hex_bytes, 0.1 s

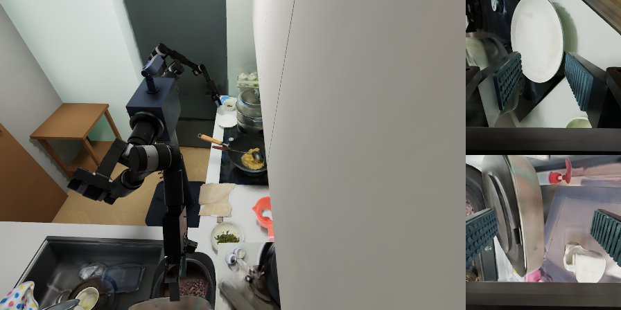R -141 660 157, 4 75 -66, 4 -66 -75, 84. L -118 1072 1651, 40 68 -61, -39 73 56, 44. Camera 1159, 0 72 70, 100 0 0

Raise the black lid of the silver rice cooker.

7FA7FD81E800800800002800800800800800800768
